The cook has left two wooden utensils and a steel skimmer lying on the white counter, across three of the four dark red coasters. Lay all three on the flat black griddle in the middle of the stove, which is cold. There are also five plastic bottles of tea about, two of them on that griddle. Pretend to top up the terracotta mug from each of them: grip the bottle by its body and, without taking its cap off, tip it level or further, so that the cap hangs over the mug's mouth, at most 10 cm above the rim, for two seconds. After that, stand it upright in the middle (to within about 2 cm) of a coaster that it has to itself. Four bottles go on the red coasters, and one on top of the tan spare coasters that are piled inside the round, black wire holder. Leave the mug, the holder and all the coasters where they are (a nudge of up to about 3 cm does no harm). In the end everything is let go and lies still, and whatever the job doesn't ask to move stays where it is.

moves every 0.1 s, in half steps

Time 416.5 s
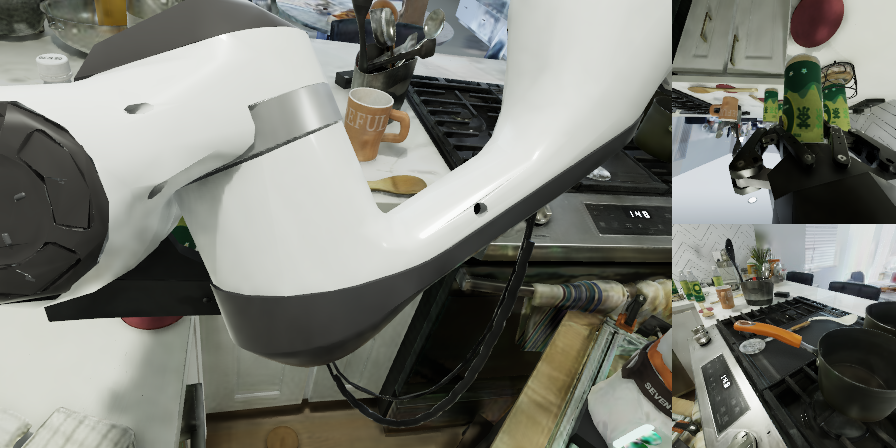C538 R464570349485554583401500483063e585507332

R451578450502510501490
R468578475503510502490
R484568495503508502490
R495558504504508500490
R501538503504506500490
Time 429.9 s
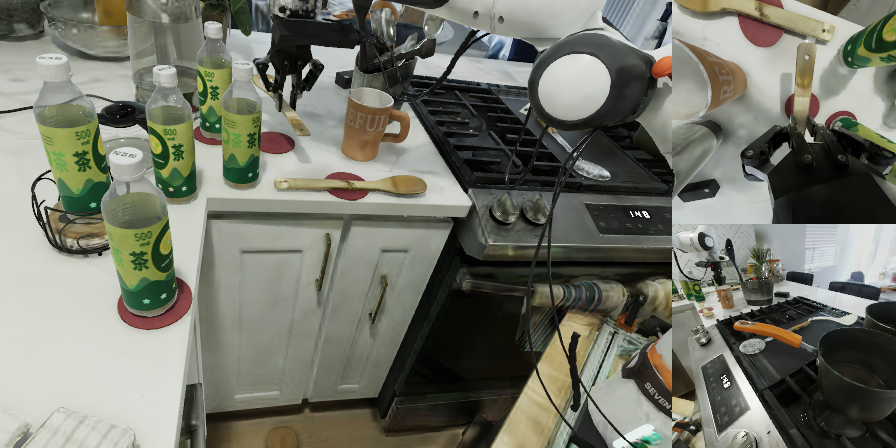C538 R488592453500600500408500460025e586532382

R516472463502514501490
R536448423503526499490
R557424390501536498490
R583404356502548497490
R605396335502556497490
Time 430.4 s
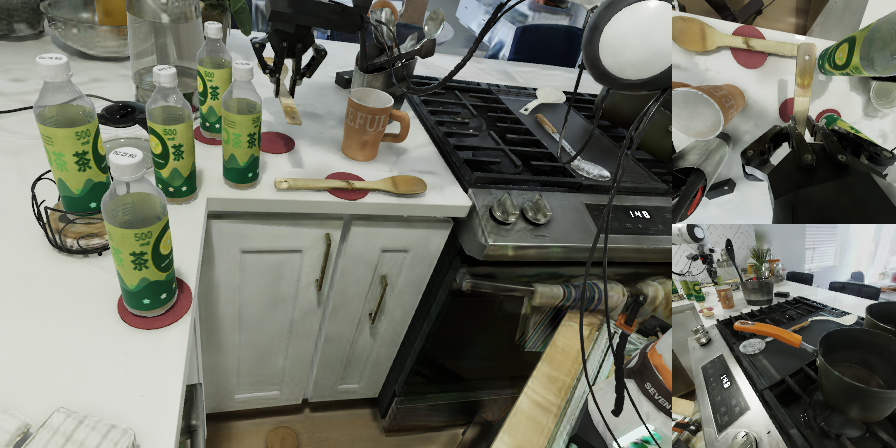C538 R488578443495600502403496476025e593516374

R634412327500562493490
R660446324496566491490
R681486346494570487490
R689508371493574489490
R687518419496576491490
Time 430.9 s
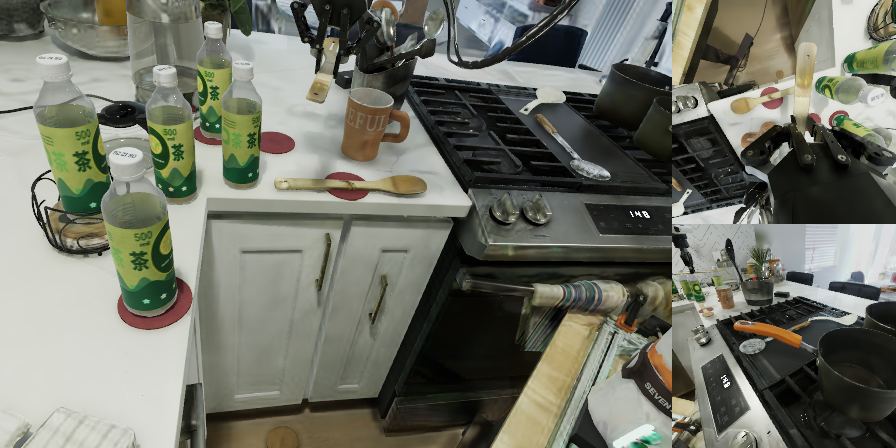C538 R509559419499600502401499517025e613491356

R676508459500576496490
R683506501503580499490
R690512529502584501490
R689522552501584503490
R682530564501580503490
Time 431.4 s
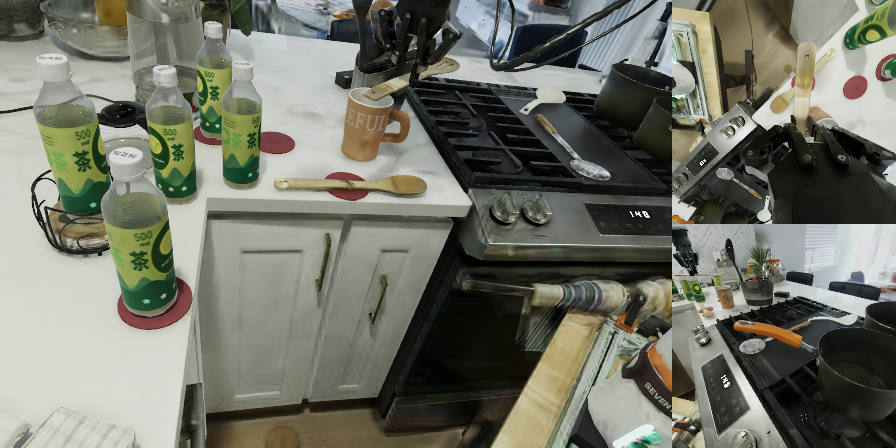C538 R543559426503600500422502562025e631483346

R670536568501578503490
R657540570502576501490
R651540568503576502490
R648538569504576500490
R649536567504578500490
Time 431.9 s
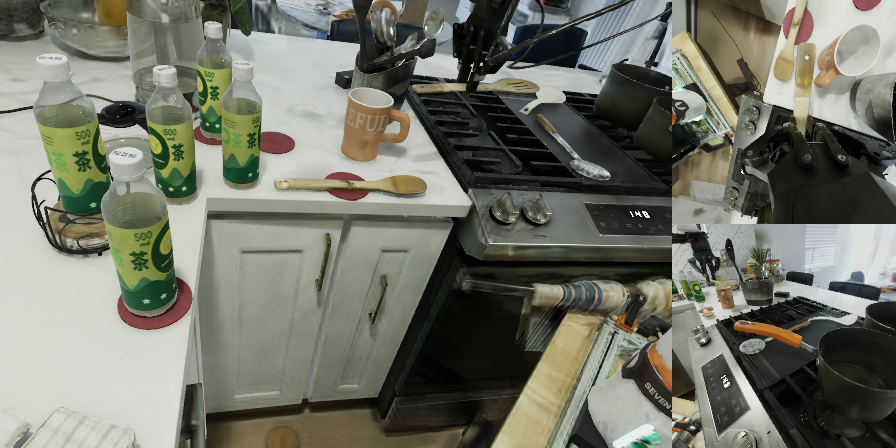C538 R574565444502600498460503592025e638482345

R649534567506578499490
R649534567505578496490
R649534567505578496490
R647538571504578493490
R647542575504578493490
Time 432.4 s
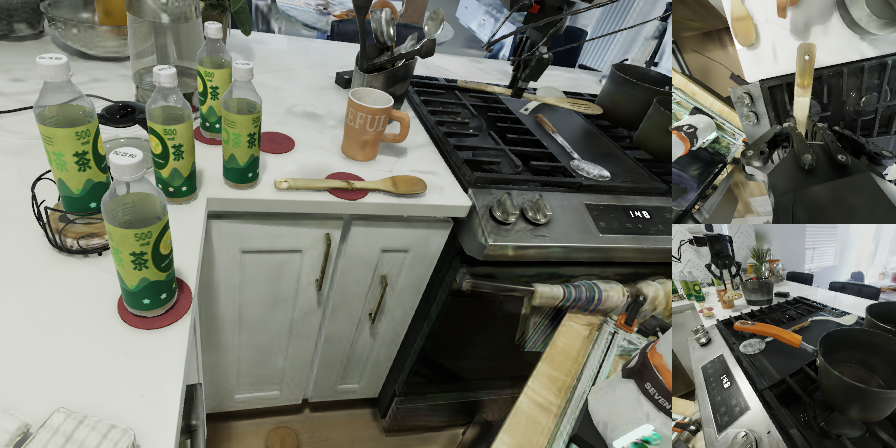C538 R604569458501600497509502600025e641483347

R643548580504578493490
R643550585504578493490
R640550590503578495490
R638550593502578497490
R636550596501576498490
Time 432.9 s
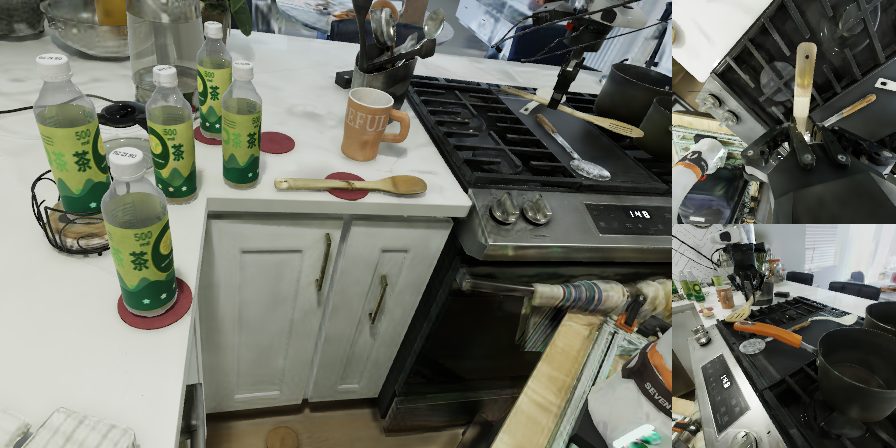C538 R634577473501600498555501583025e641485357

R634552598500576500490
R635554601502574501490
R637554602503574499490
R641554602501572498490
R641552602501570498490
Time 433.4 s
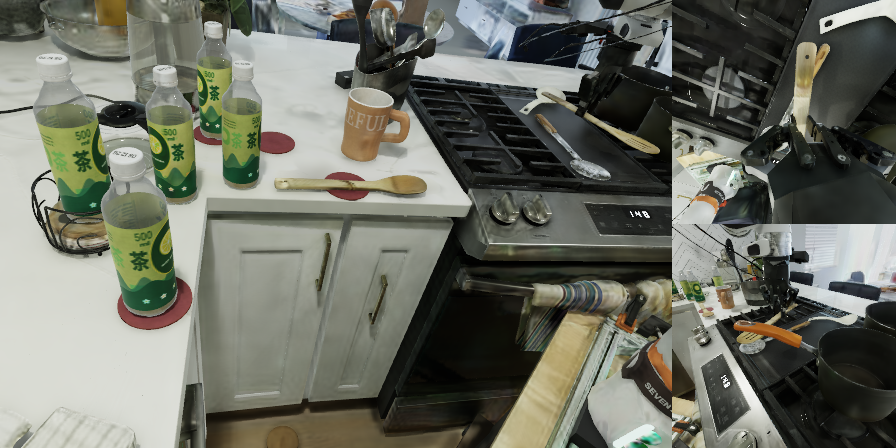C538 R663585488499600499587501550025e641492374

R639554599501566498490
R635556594498564499490
R609560578498552499490
R587562564496542500490
R546568543496528500490
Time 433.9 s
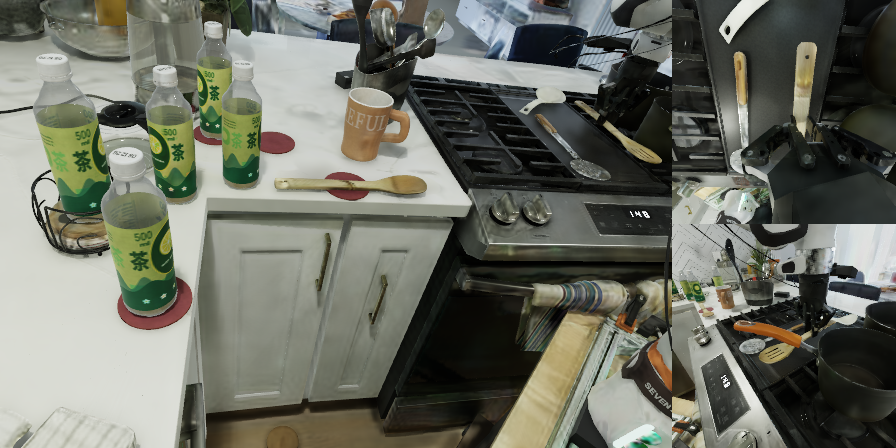C538 R687594502500600501598500519025e644504391

R517572525496516500490
R494562510497508501490
R483550504
R485532502
R485518502
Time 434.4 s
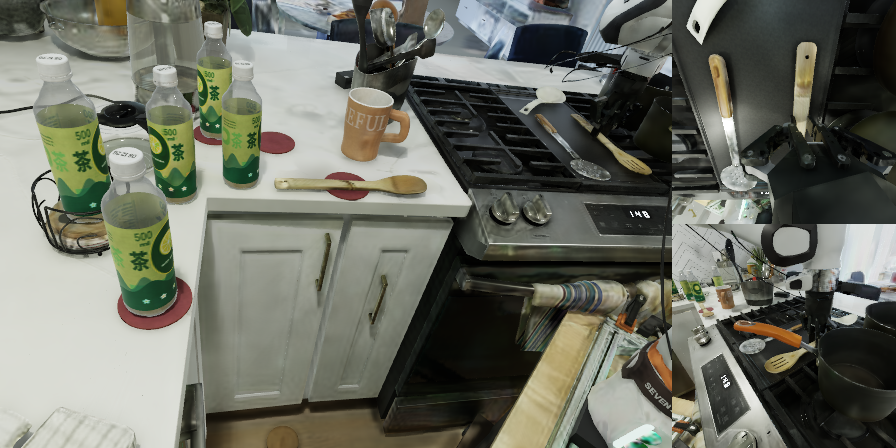C538 R688603504501600499599500516025e645509396

R487512499e490502501
R488512500e493500500
R490512496
R493514496
R494514494
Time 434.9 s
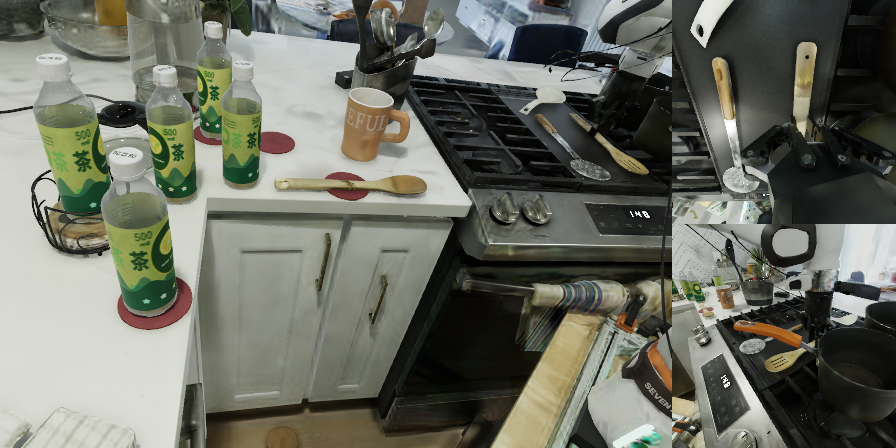C538 R687603504500600499599500515025e644509396

R496510495
R495506497
R497500498
R497500498
R497500498
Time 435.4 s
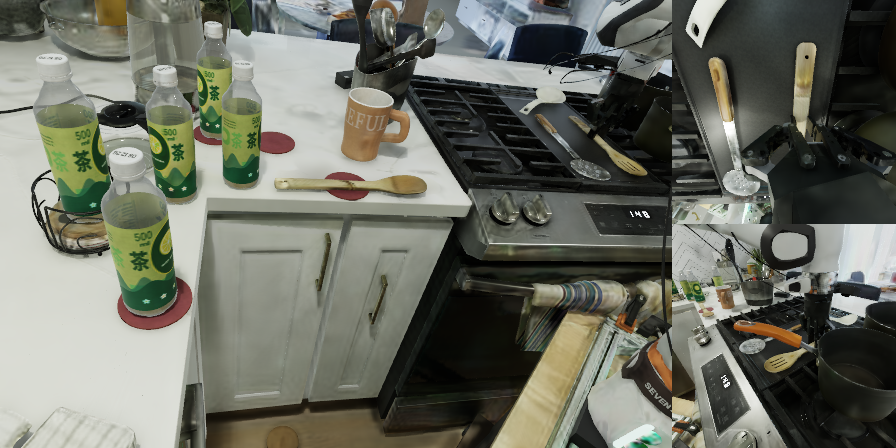C538 R687604504500600499599500514025e644509396

R497500498
R497500498
R497498498
R497498498499498502514
R497498498499498502512
R497498498499498502512
R498498499499498502505
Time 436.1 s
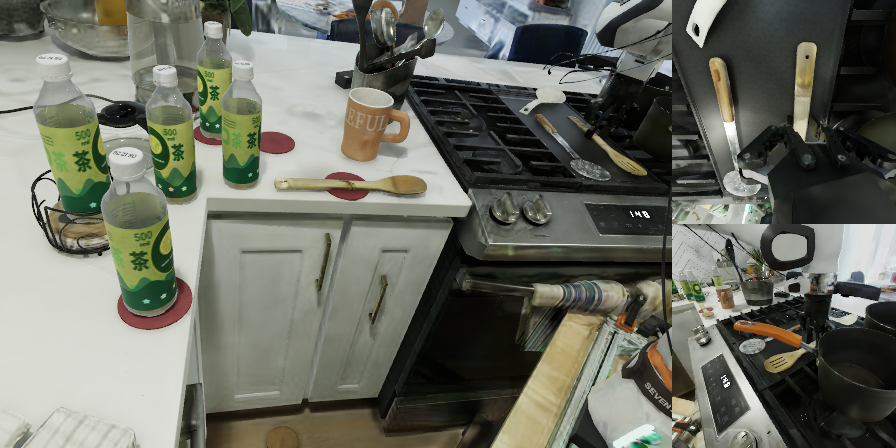C538 R687605504500600499599500514037e644509396

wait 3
R501496498
R501496498
R501496498
R501496498
R499458497
R496420495
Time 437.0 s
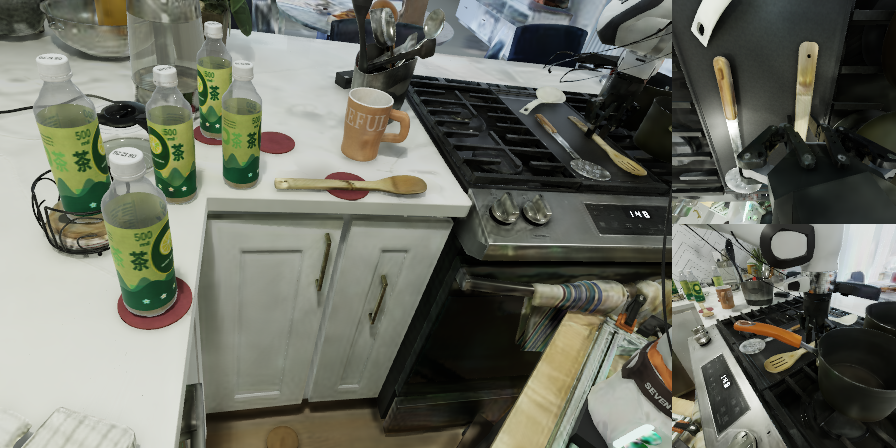C538 R686603504499600499599501514036e643508395

R464414478498488499500
R438422459499480497500
R399448432499470494514
R369474408497462493514
R347488390496456495511
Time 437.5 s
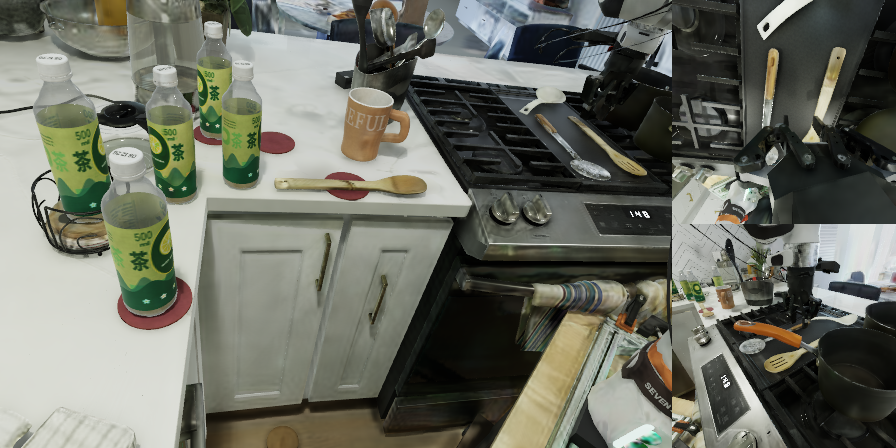C538 R670590496498600497596502529049e640499384

R339494383499452494500
R343492381500452496500
R349490380502452497500
R357488382504452498500
R362490385504452498500
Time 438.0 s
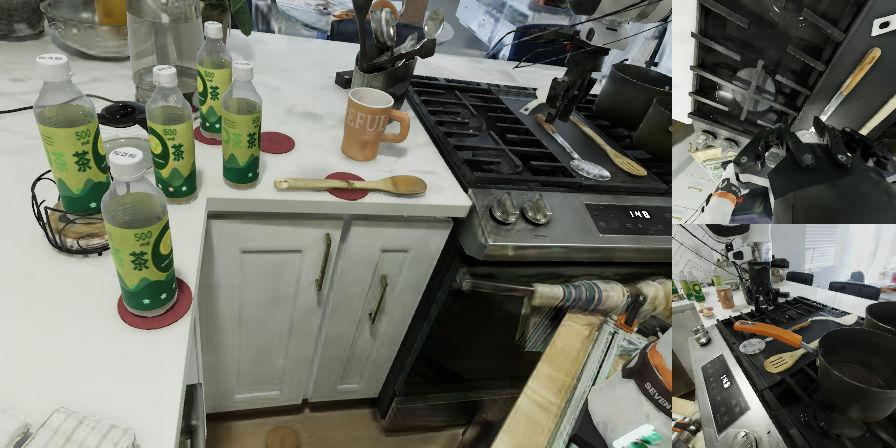C538 R638587475501600493582503557050e638488365

R362492388506452499500
R363494391507452497500
R364496394508452498500
R364498396509454501500
R366498397509454501500
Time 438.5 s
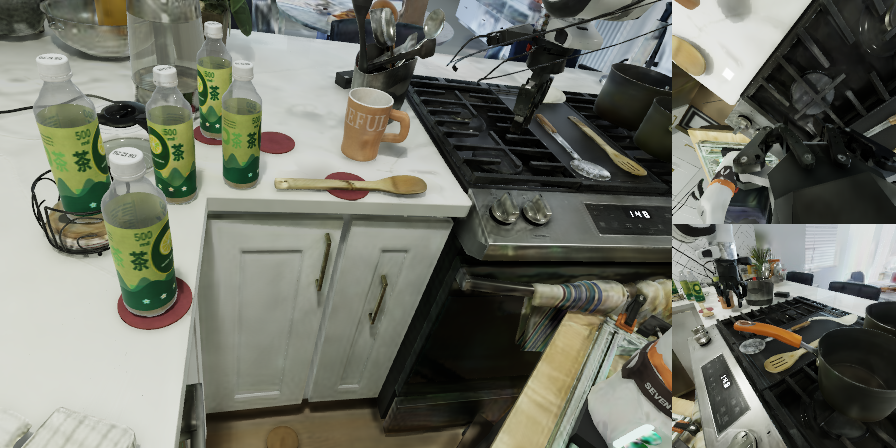C538 R608586454502600494560504580050e641483349

R368500399510456504500
R369498400510456504500
R369498400510456504500
R369496400508458505500
R368496399507458507500
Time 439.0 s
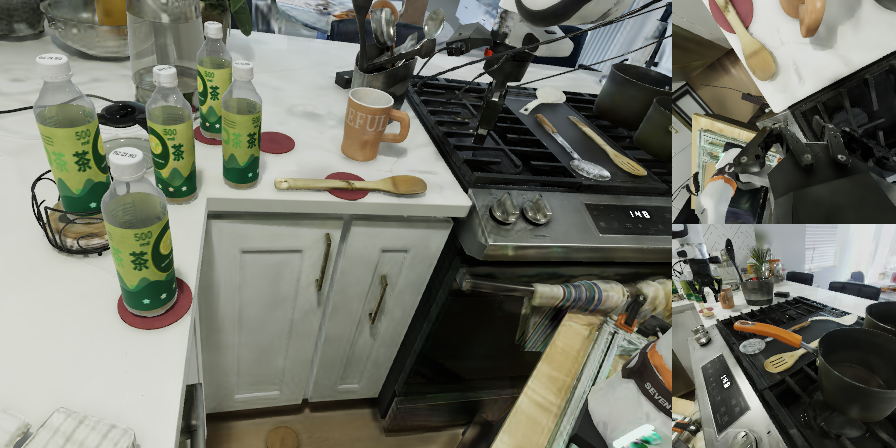C538 R581584432502600497534502594050e643482340

R363498403508458510500
R357502404506460513500
R349512417505460515500
R343520430504458517500
R342538465503460518500
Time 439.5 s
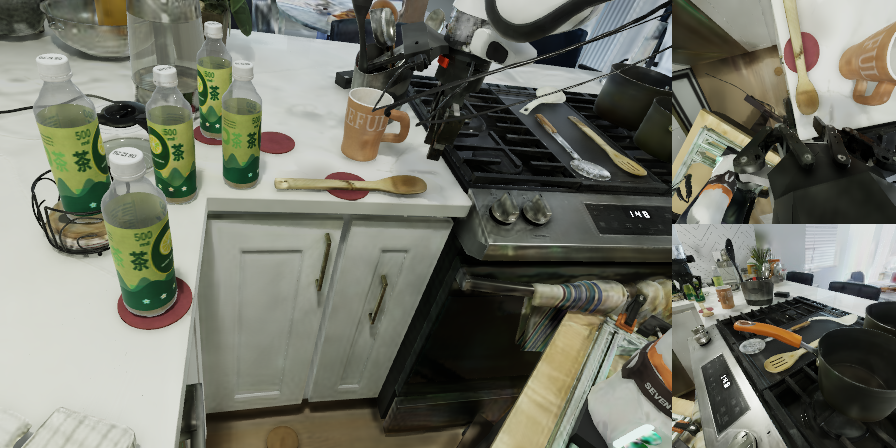C538 R553584412496600500505500600050e641482337

R342558496500462519500
R347572534497468520500
R349582557497470520500
R373574564497478517500
R394564561497484512500
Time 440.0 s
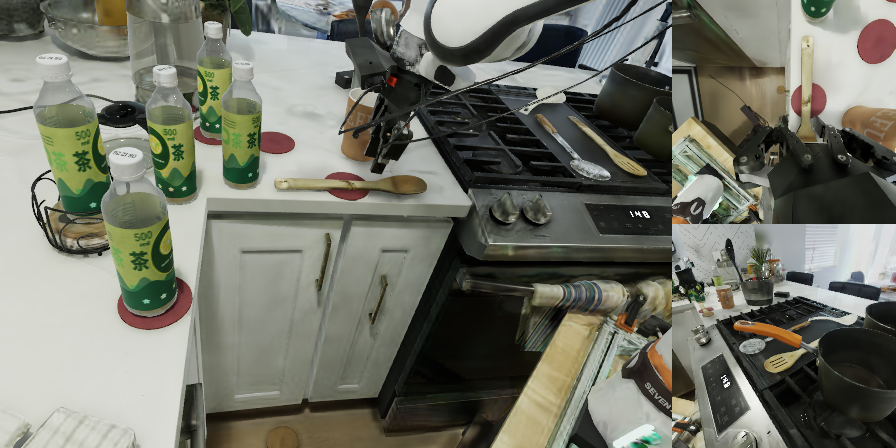C538 R531595413484599496484501599050e628484346

R429542545497492508500
R455520534
R472508525
R482502522
R484504518
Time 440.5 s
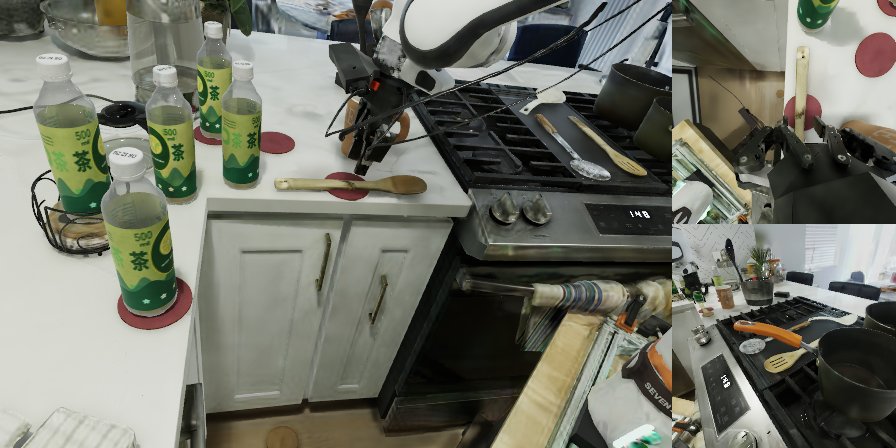C538 R525598416482598495481502598050e622486351

R487506518
R487508518
R487508518
R487508518
R490508515
R492508509
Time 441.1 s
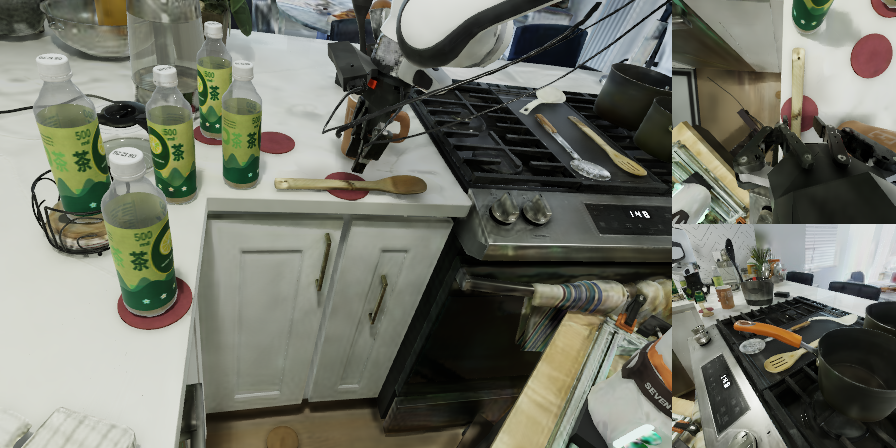C538 R524598418481598495482501598050e621487352

R493504503
hold
hold
R501496498
R503498499
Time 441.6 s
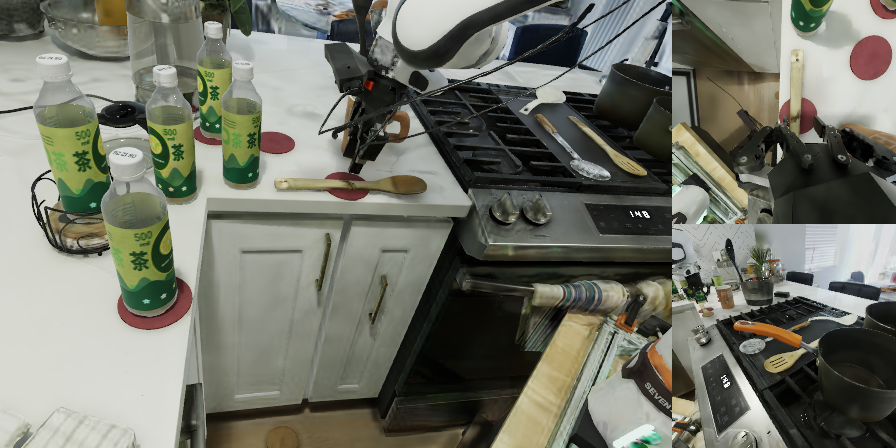C538 R523599418481598495481501598050e620487352

R506498499
R504498498
R504498498
R504498498
R504498498
R504498498
R504498498
R504498498
R504498498
R504498498
R504498498
R504500498
R504500498
R504502498
R504502498
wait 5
R501540494
R505580489501500498500
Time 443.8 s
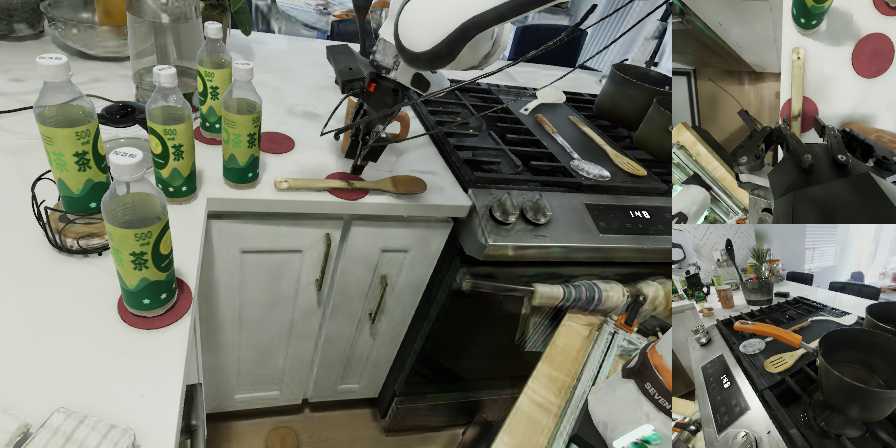C538 R524600418482598495482502598050e621487352

R503586492
R496576495
R486548500
R483524504
R481510504
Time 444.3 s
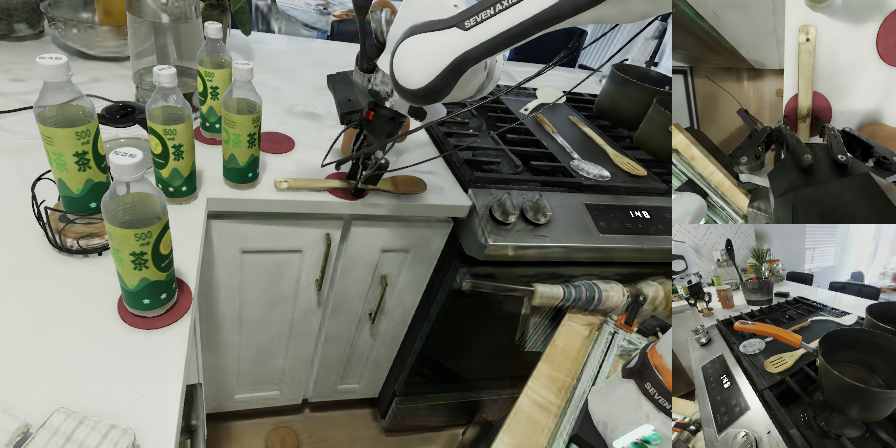C538 R526610417483598495483502599050e618488354

R482506503
R482506503503496502460
R483506504503496502460
R486508503502496501460
R491508504500498500463
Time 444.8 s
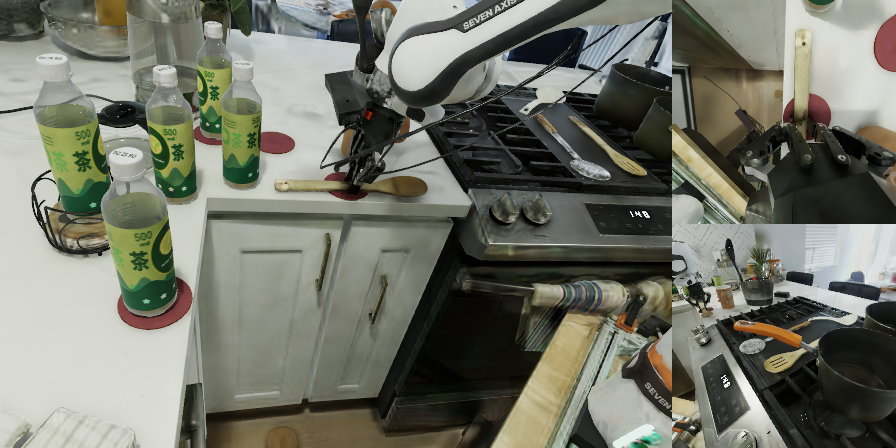C538 R525610417482598496482500598025e618488354

R492506505500500500473
R492506505500500500477
R492506505500500500477
R492504505500500500477
R492504505
R492504505
R492504505
R492504505
R492470505
R493438503
R496408502
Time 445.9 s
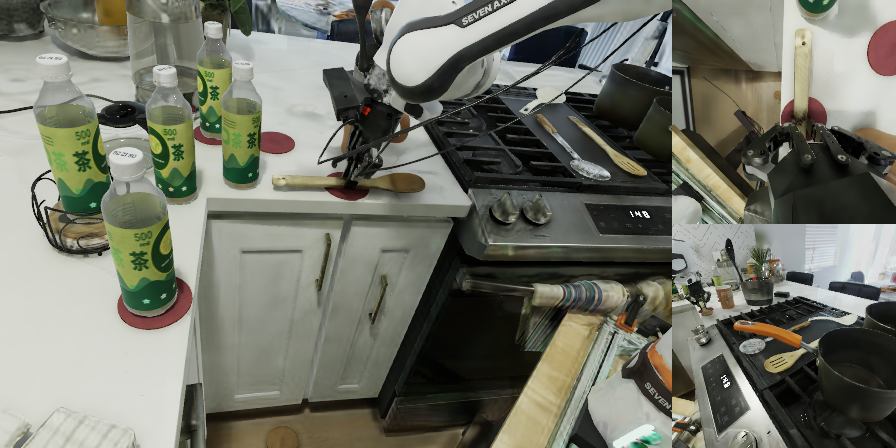C538 R523607417481598497481500598023e618488354

R504388498
R513392494
R520408494
R524442496499504494490
R527470498500504493490
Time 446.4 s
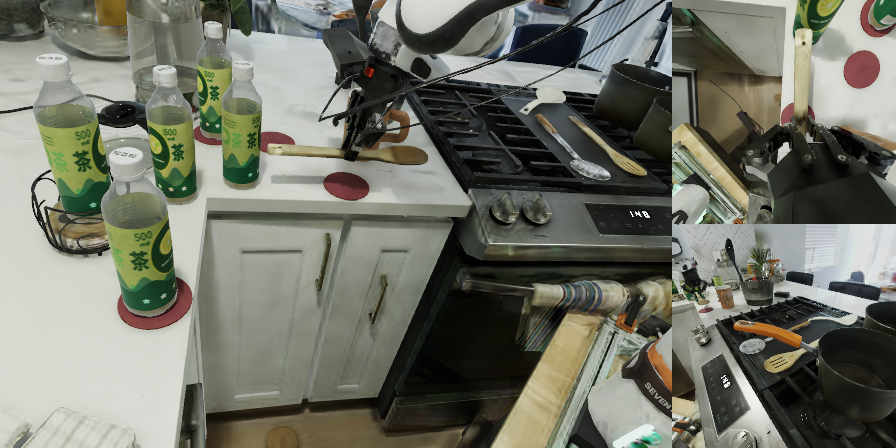C538 R521593417479598496479500598023e622486351

R526486500500506493490
R527490503500506493490
R525490501500506493490
R525490501500506493490
R525490501500506493490
R521488504500504496490
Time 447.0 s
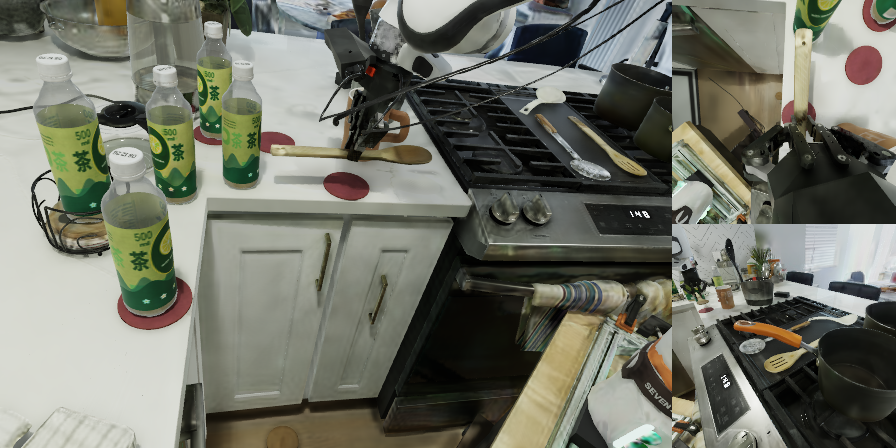C538 R523593417481598495481501598023e623486350

R515488502
R510490499
R504496498
R502500497
R502504497
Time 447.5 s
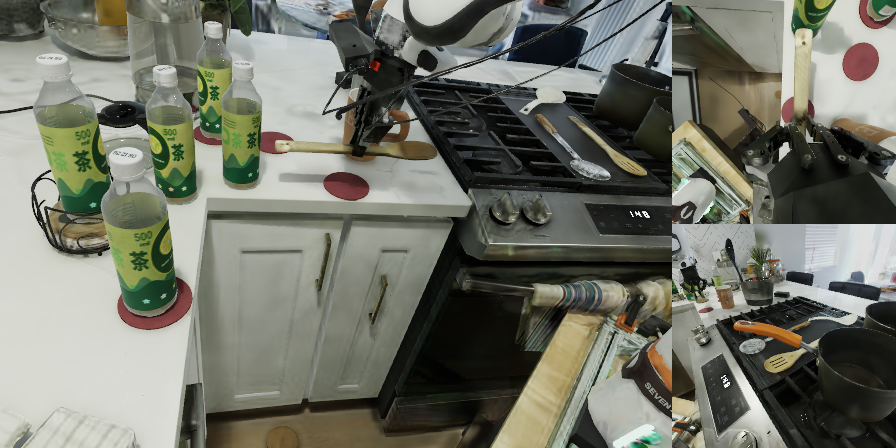C538 R524591417482598496482501598023e624486350

R501506498
R501504498
hold
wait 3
R539492501500492500490
R581484503499482502490
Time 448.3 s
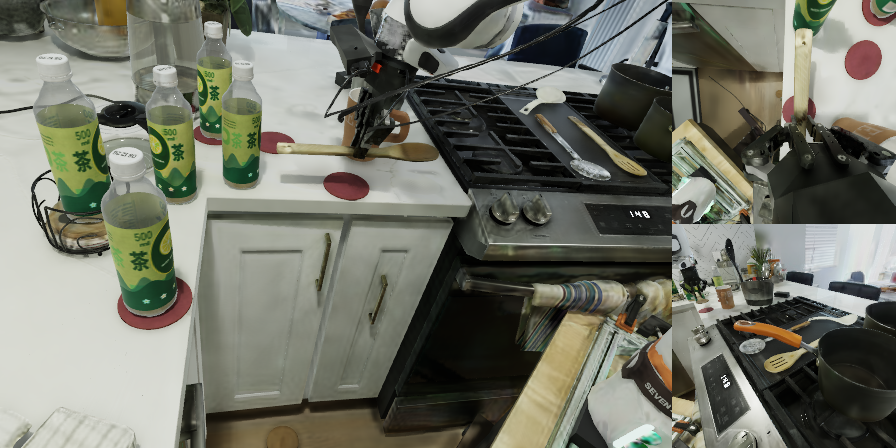C538 R526591417483598495480501598023e625485349

R627474508497472501490
R656464510494466501490
R675458515493460503490
R680458518492456505490
R671466536493452507490
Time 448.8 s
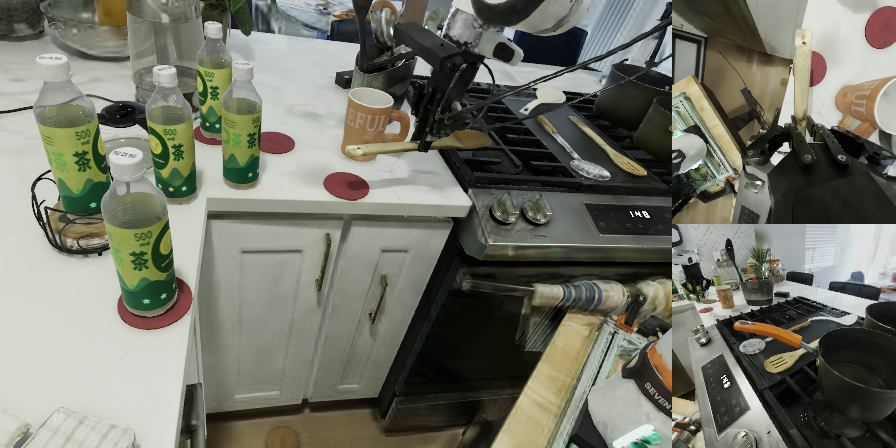C538 R556586423486599490460504592023e638482343

R659474552493450507490
R644486571496448507490
R634494588497448505490
R629496599498448503490
R624496611496448502490
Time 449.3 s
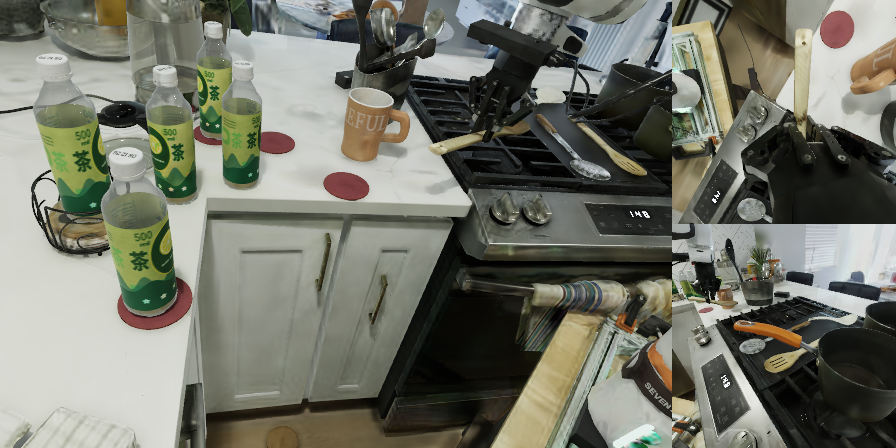C538 R586583436486598484435503576023e644482343

R624498615497448501490
R627502617497448501490
R634504614498448499490
R639502613497450498490
R643500611498450496490
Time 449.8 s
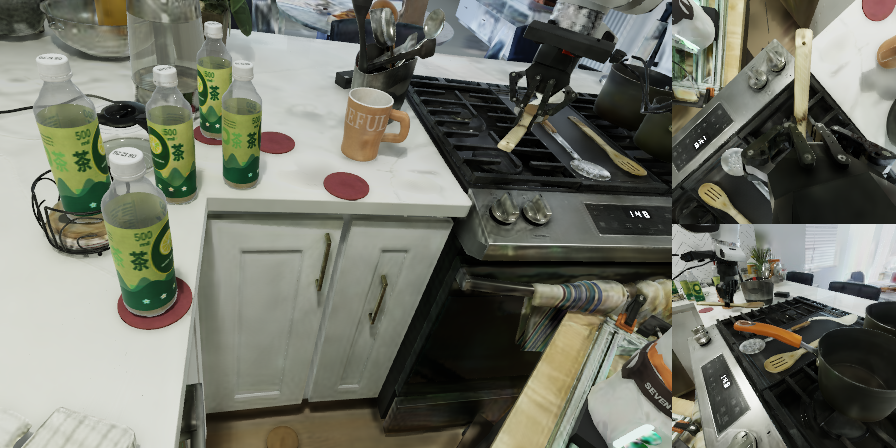C538 R612583454489597480415501553023e641484353

R644498609499450497490
R645496607499448497490
R648496607499448497490
R648498607498448496490
R650504608499448494490
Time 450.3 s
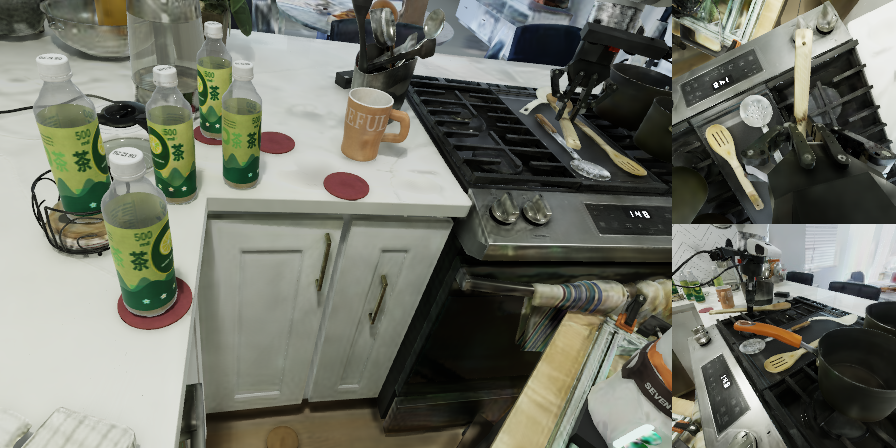C538 R641582469494598480404500527023e639488366

R650516608500446496490
R650526608500444496490
R643544603499446497490
R636556599499448497490
R604568586500458500490
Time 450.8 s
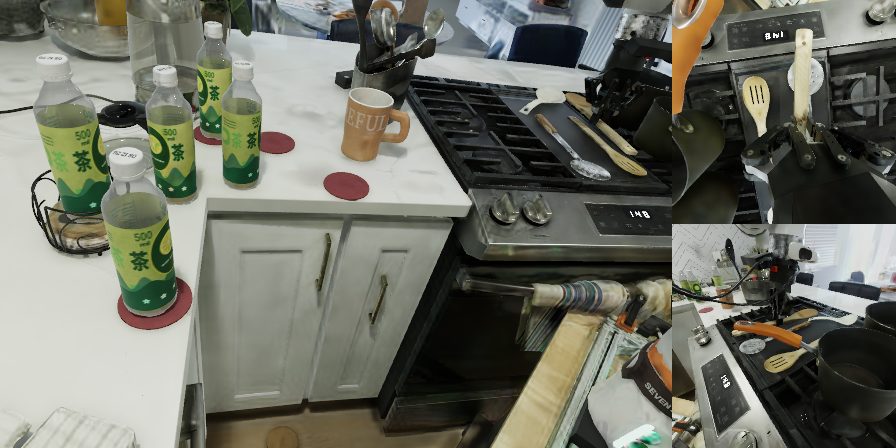C538 R670587483502598481400502497023e640496381

R574578577501464503490
R533580561502476501490
R505578545502486501490
R488562535503492502490
R482548529503494502490
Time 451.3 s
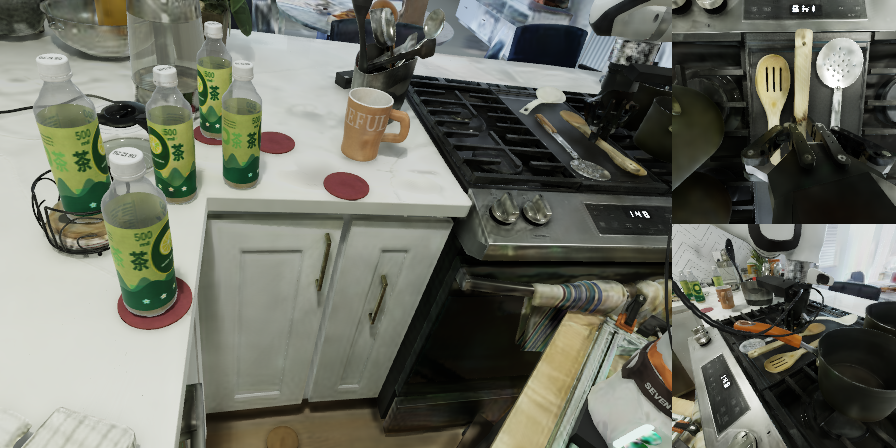C538 R677600488505598479401502487023e641503390

R487530525505496503490
R492518521505496503490
R493512519505496503490
R491510518504496505490
R492510516504496505490
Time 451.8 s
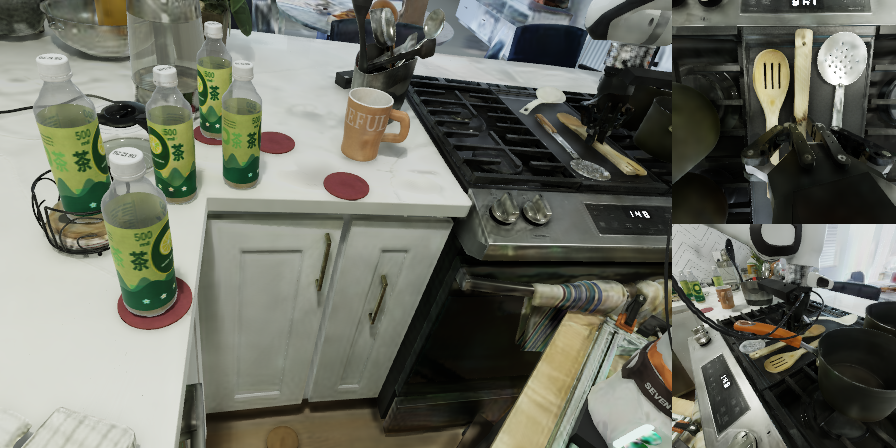C538 R676601489505598480401502487023e640504391

R492510516504496505490
R495510516
R498510511
R500508507
R501504506
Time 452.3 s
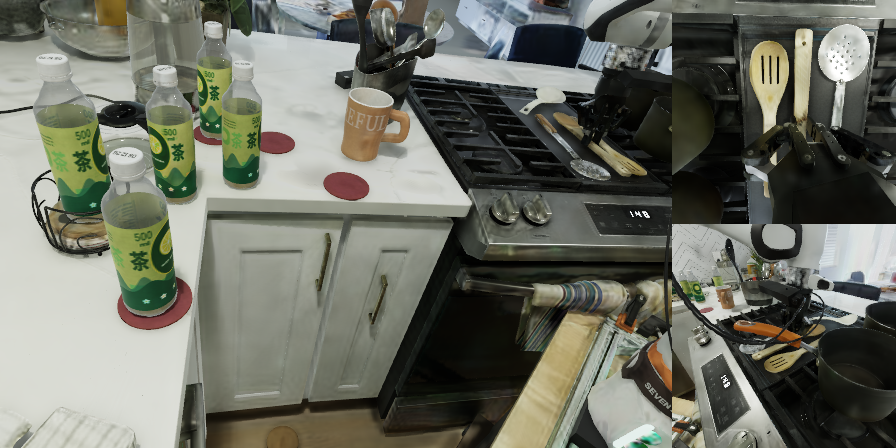C538 R675603491503598481401500486023e640505392

R501500506
R500496504
R500496504
R501496503
hold
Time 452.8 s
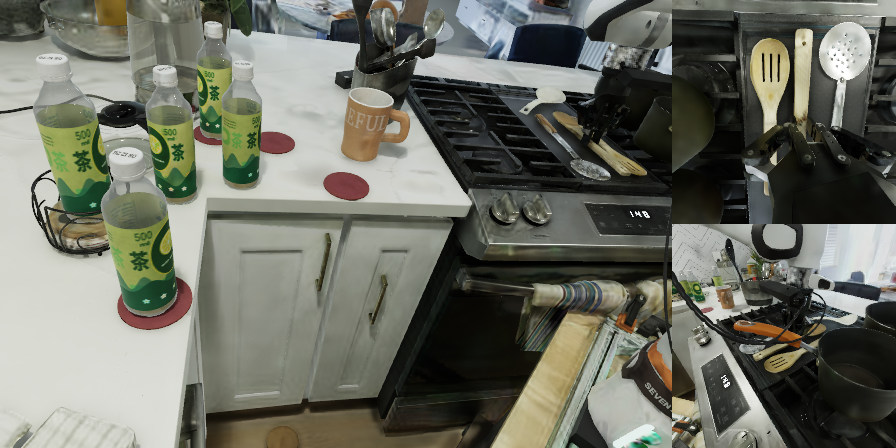C538 R675603491503598482401501485023e640505392

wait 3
R498500496
R498498496
R498498496
R499498497
hold
hold
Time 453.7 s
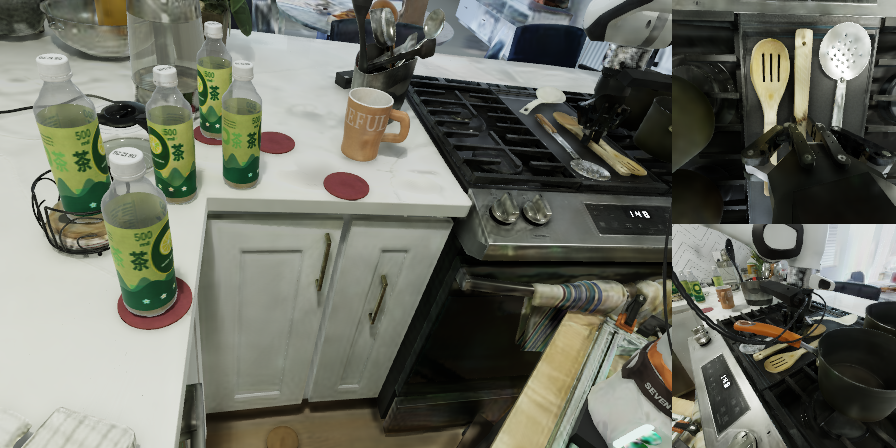C538 R675603491503598482401500485023e641505392

hold
R501500498500500500514
R501500498500500500512
R501500498500500500512
R500500500500500500506
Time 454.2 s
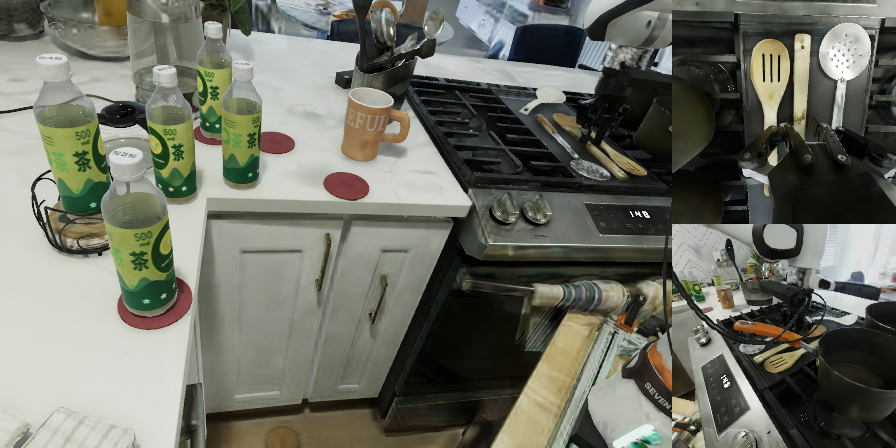C538 R676603491503598482401500485035e641505392

hold
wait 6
R495462497
R490422496
R460414485506496499500
R433416472511492497500
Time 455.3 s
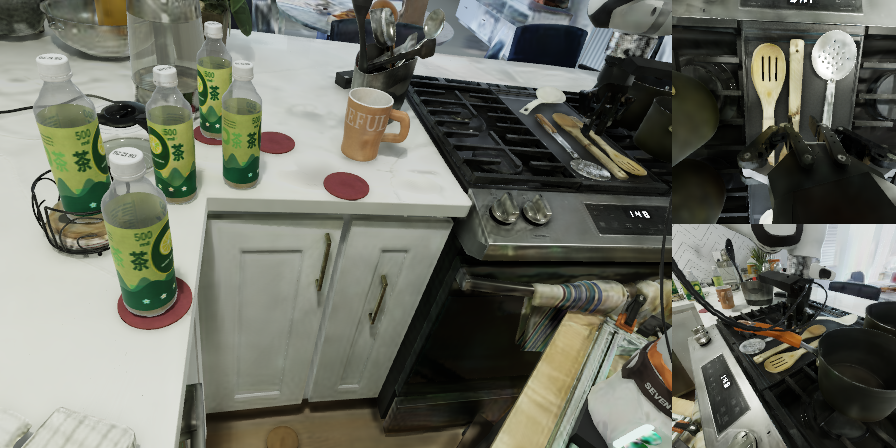C538 R673595492502598483401500484035e640503389

R391436448517488499540
R356456429519486500540
R329472415524482503540
R320478404527480505540
R321480398528478508532
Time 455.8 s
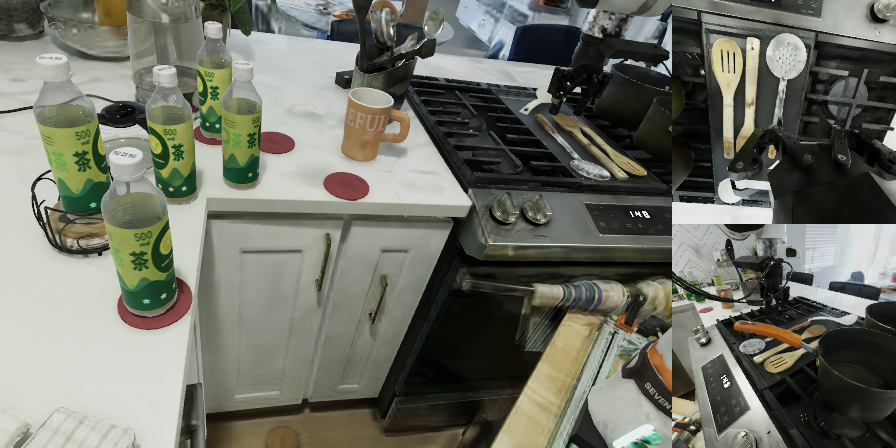C538 R644586485502600495404500472071e637491372

R329480396528478508522
R336480396529478511512
R340480398529480511500
R342482399530480512500
R342484401531478515500
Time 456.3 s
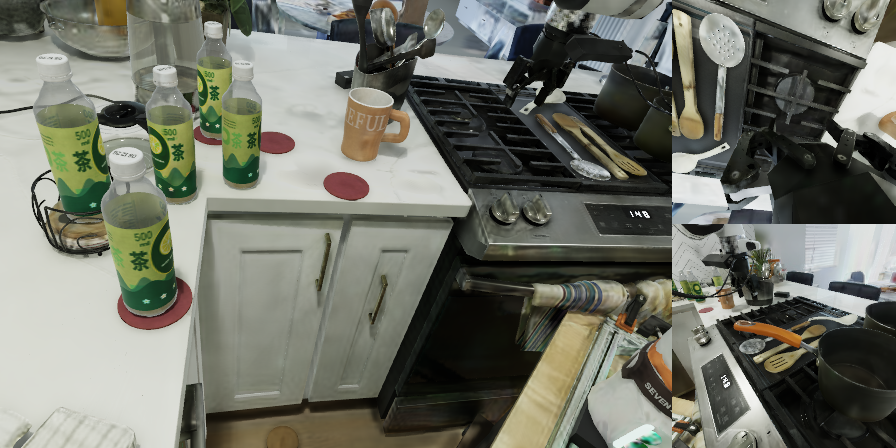C538 R610581472494599510409499458088e640484352

R344486403531478515500
R347486402531478515500
R349486401532478517500
R349486401532478517500
R350488400531478519500
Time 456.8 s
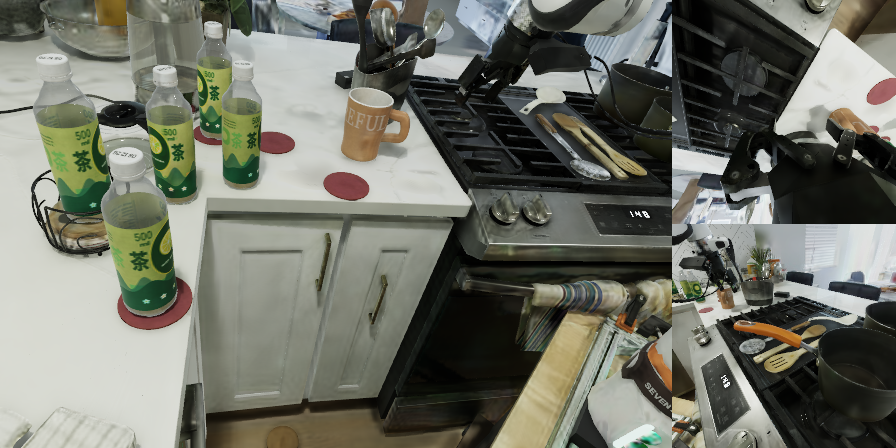C538 R578577457481595526418499443088e644482340

R352488401529478521500
R352488401528478522500
R354490402530478524500
R354490402529478525500
R355492400526476526500
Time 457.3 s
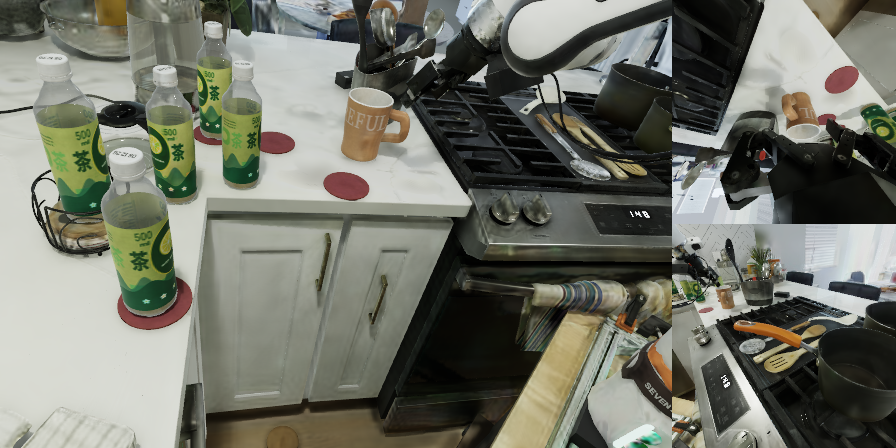C538 R546574441464585538428500431088e644481336

R355494400525476528500
R354496402524474526500
R353504403522474528500
R350508404522474528500
R349512406520472529500
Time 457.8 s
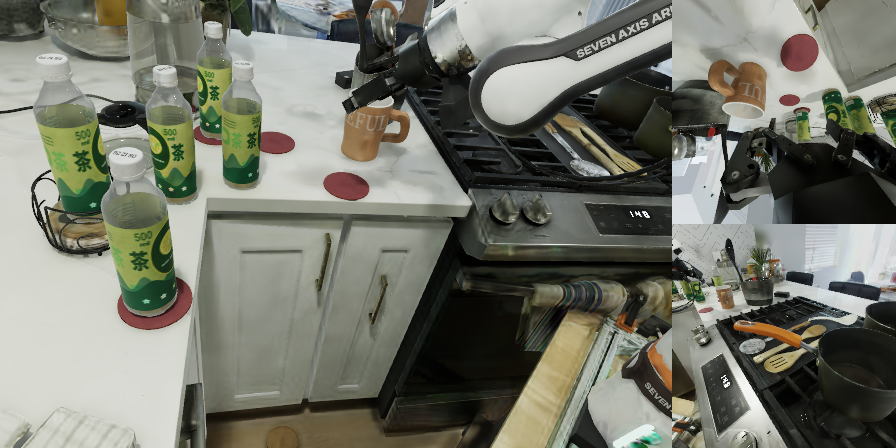C538 R517571422443571542442501419088e637482338

R349516406519472531500
R364512420515474528500
R373510432514476527500
R399506454512480522500
R421504472510484518500
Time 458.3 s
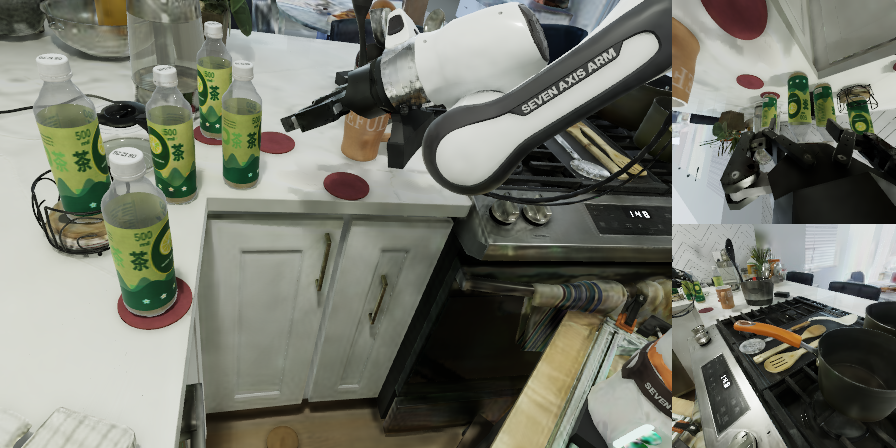C538 R494573406426557536455498411088e624485344

R454504488508490510500
R475500494506494506500
R490498496505496503500
R494494494505496503500
R497496493506496501500
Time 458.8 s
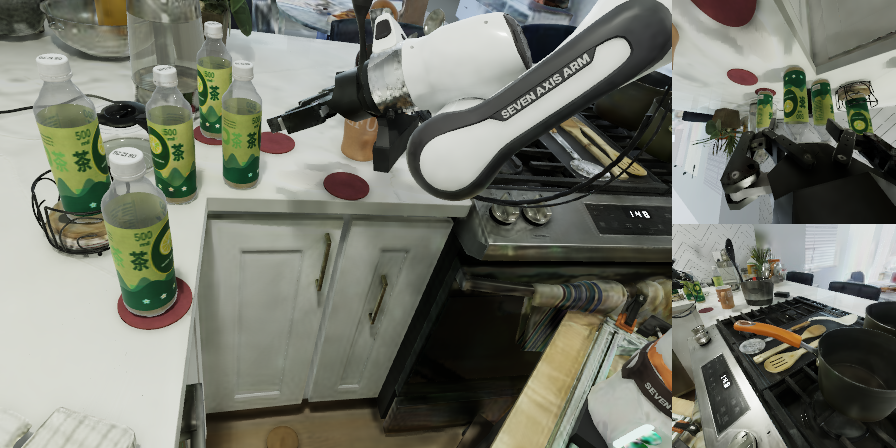C538 R490573406424555536456498410088e620486348

R498496492506496501500
R500498493506496501500
R500500493
R501502494
R503504495
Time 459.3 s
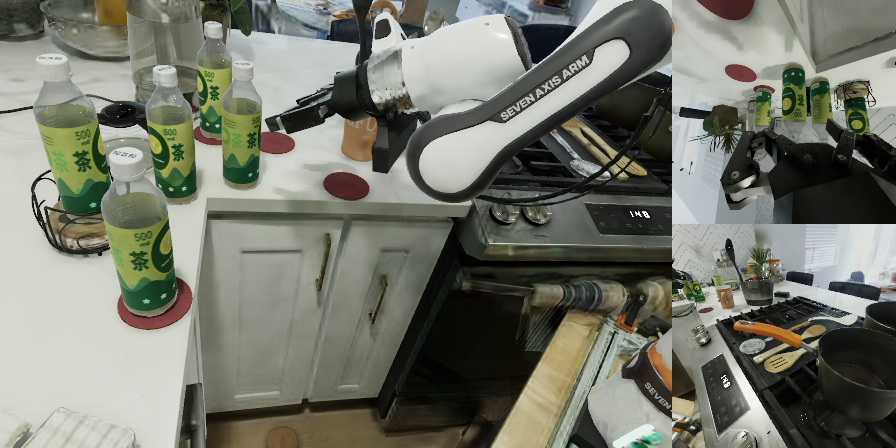C538 R489572405423553535458500409088e619487348

R506504499
R506502501
R506502501
R504500500
hold
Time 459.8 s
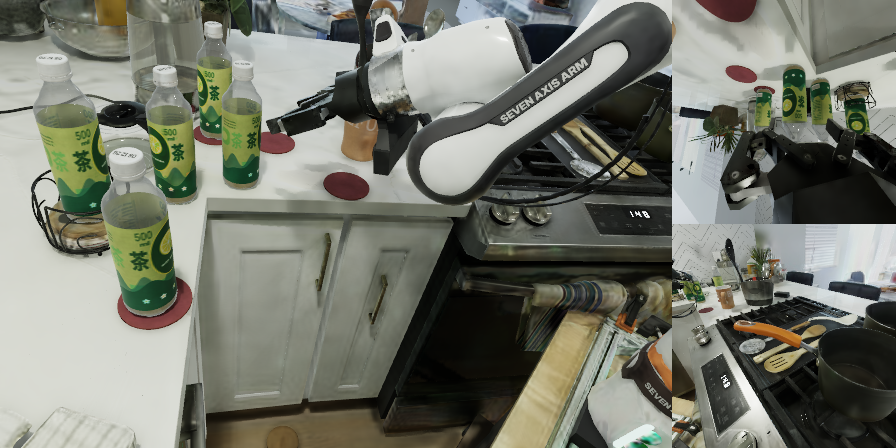C538 R489573405423553536458500409088e619487348

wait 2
R467518515
R436540531
R406558545
R385570556
R393562551
